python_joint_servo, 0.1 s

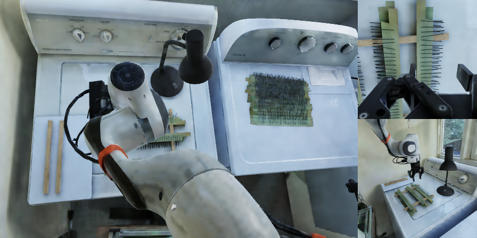R joints 24 9 2 -129 -3 140 112, 489 239 106, 3 0 -100, 99 11 3, 62. Camera 278 222 875, 26 -20 -95, 2 -98 21
arm.servo_j([0.422, 0.153, 0.037, -2.257, -0.044, 2.448, 1.951])
arm.gripper.move(0.062)

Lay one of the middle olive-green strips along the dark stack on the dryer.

arm.servo_j([0.389, 0.166, 0.001, -2.309, -0.032, 2.512, 1.866])
